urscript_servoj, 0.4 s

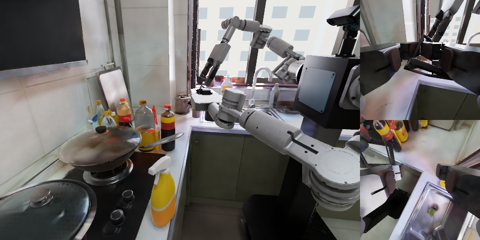R joints 41 41 147 80 -62 64 2, 583 -362 526, 44 25 -86, 36 -93 -9, 101. L joints -146 -70 157 -84 -138 23 80, 611 -148 526, 20 -98 3, -98 -20 -5, 6. Camera 636 881 767, 8 -92 -38, -100 -9 0
servoj([0.7077, 0.7210, 2.5722, 1.4013, -1.0795, 1.1149, 0.0430]) # right
rq_move(0) # right
servoj([-2.5489, -1.2226, 2.7399, -1.4710, -2.4077, 0.4047, 1.3989]) # left
rq_move(240) # left

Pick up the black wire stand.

servoj([0.7044, 0.7307, 2.5706, 1.4004, -1.0793, 1.1139, 0.0486]) # right
servoj([-2.5997, -1.1161, 2.7576, -1.4818, -2.3054, 0.6019, 1.2211]) # left
rq_move(234) # left
